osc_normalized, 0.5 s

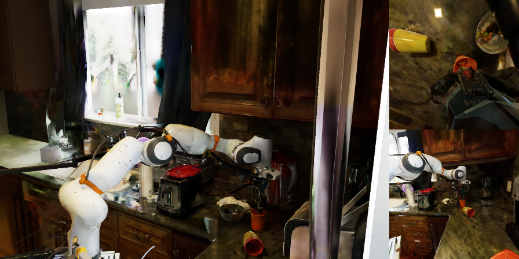R 733 224 95, -2 0 -100, 4 100 0, 26. Camera 224 -1252 810, 14 97 -22, 99 -14 0

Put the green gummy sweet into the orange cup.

[-0.003, 0.002, -0.129, 0.000, 0.000, 0.000, 0.45]
